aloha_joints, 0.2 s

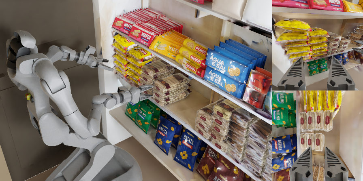R joints -72 -28 -55 -104 -61 -52 8, 414 -91 145, 98 4 -21, 21 1 98, 58. L joints 98 17 -17 -134 -10 58 -25, 329 276 189, 86 -23 -45, -26 -96 0, 119. Base. Camera -624 -1432 1308, 47 68 -56, 82 -57 0
[1.716, 0.290, -0.294, -2.337, -0.181, 1.006, -0.433, 0.99, -1.259, -0.490, -0.952, -1.812, -1.071, -0.902, 0.148, 0.48, 0.000, 0.000, 0.000]

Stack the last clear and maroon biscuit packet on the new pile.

done
